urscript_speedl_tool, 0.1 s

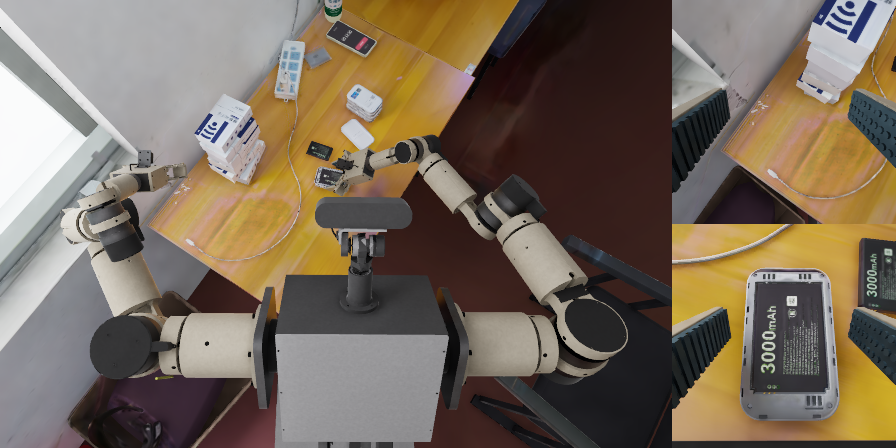R -3 1179 516, -59 80 14, 22 0 97, 75. L -398 924 428, -1 82 57, 100 -1 3, 76. Camera 1215, 1 95 30, 100 -1 0

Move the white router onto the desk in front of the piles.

speedl(in_tool([-0.005, -0.004, 0.011, 0.06, 0.03, 0.03]), a=5) # right
rq_move(18) # right
speedl(in_tool([0.000, 0.000, 0.000, 0.00, 0.00, 0.00]), a=5) # left
rq_move(0) # left
